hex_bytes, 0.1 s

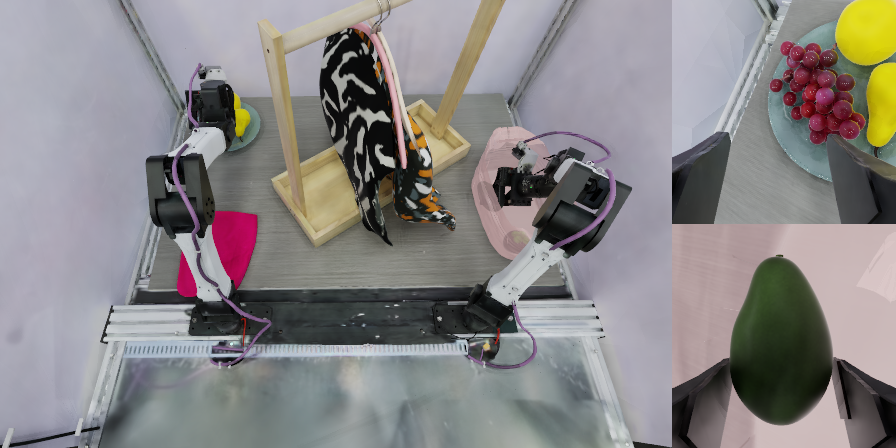R 442 865 525, -48 74 47, 88 42 23, 70. L -376 744 739, -48 37 79, 87 33 37, 68. Camera 902, -1 89 46, 100 1 0

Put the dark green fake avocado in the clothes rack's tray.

80180680180080080030B800800800800800800362
